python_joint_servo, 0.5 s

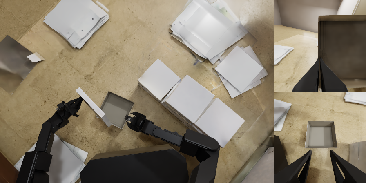R joints -35 30 75 -93 -42 -5 35, 396 -19 205, 39 55 -74, 83 -55 2, 51. L joints 39 -44 -56 61 60 -42 17, 537 221 340, 61 -79 0, -77 -60 22, 2. Camera 386 -62 1416, 13 -2 -99, -14 -99 0
right.servo_j([-0.608, 0.528, 1.306, -1.625, -0.734, -0.085, 0.617])
right.gripper.move(0.051)
left.servo_j([0.673, -0.771, -0.978, 1.061, 1.042, -0.735, 0.304])
left.gripper.move(0.002)

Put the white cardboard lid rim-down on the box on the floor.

right.servo_j([-0.589, 0.681, 1.216, -1.701, -0.785, 0.024, 0.428])
right.gripper.move(0.052)
left.servo_j([0.700, -0.652, -0.973, 0.963, 0.991, -0.711, 0.377])
left.gripper.move(0.001)
